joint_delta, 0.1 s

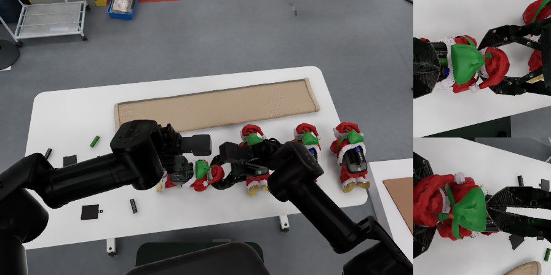R joints -25 -34 40 -103 7 31 69, 399 -43 58, -4 64 -77, 100 7 0, 47. L joints -63 33 -76 -112 2 70 -68, 395 42 100, -8 -25 -96, -100 6 7, 0. Camera 152 -10 922, 41 -2 -91, -1 -100 1

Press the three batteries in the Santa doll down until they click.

R500500499499499500502455 L499501498498499500500500
